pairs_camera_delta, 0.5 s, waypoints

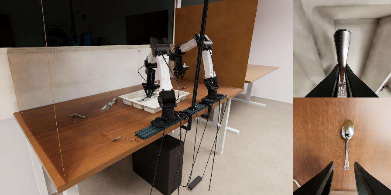R 300 -175 1543, 15 86 49, 70 25 -67, 39. L 17 -9 1255, -10 96 25, 73 24 -64, 12. Camera 428, 0 -95 -31

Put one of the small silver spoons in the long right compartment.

R: position x=+14 y=+8 z=+2 rotation rx=+0.1 ry=+2.7 rz=-1.7 grip=+1 | L: position x=+3 y=+26 z=+2 rotation rx=-2.3 ry=-0.5 rz=-0.2 grip=-12
